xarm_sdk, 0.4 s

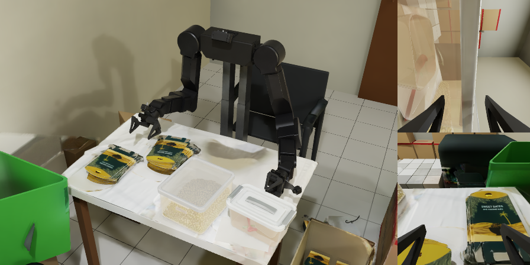R 445 -237 169, 93 -1 -37, -1 -100 1, 99. L 491 402 117, 99 -17 -2, 2 -1 100, 53. Camera 1718 748 1263, -73 -39 -56, -47 88 0
right.set_servo_cartesian([444.9, -236.6, 169.4, 177.9, -68.4, 1.4])
right.set_gripper_position(841)
left.set_servo_cartesian([490.9, 401.7, 117.2, 91.3, -0.2, 80.4])
left.set_gripper_position(453)

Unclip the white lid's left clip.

right.set_servo_cartesian([445.9, -234.7, 169.4, 177.9, -68.4, 1.4])
left.set_servo_cartesian([469.5, 436.3, 123.8, 91.5, -0.3, 80.2])
left.set_gripper_position(469)
